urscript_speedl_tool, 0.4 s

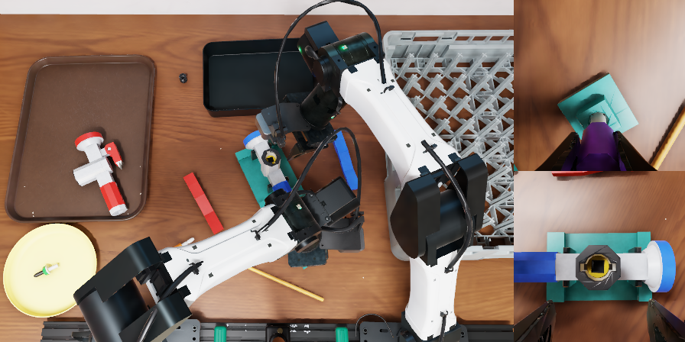R 53 746 322, -45 87 -20, -41 0 91, 56. L 103 822 144, 26 97 1, 3 0 -100, 20. Camera 898, 0 94 34, 100 0 0

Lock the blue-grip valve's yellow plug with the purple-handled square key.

speedl(in_tool([0.000, 0.000, 0.000, 0.00, 0.00, 0.00]), a=5) # right
rq_move(97) # right
speedl(in_tool([0.004, -0.003, -0.001, 0.00, 0.00, 0.00]), a=5) # left
rq_move(231) # left
